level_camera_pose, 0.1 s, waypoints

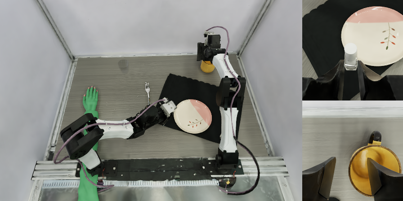R 306 856 807, -1 66 76, 100 -1 2, 53. L 76 837 418, 76 31 57, 56 14 -82, 20. Camera 945, -2 86 50, 100 3 0
R576714452499566576600499502053 L519709355576531557556514418020

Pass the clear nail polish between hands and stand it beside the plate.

R572702437501573568600505493055 L519709355577530557556514418000
